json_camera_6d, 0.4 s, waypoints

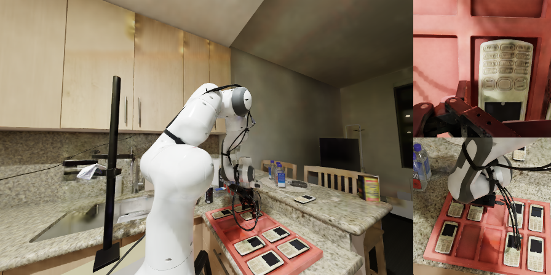R 259 467 711, 5 100 -3, -40 5 92, 83. Camera 467, -1 -100 5
{"arm": {"position": [0.259, 0.467, 0.711], "rotation": [-0.916, 0.031, -0.400, -0.398, 0.049, 0.916], "gripper": 0.083}}

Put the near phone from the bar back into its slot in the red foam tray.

{"arm": {"position": [0.307, 0.373, 0.710], "rotation": [-0.914, 0.015, -0.405, -0.404, 0.057, 0.913], "gripper": 0.086}}
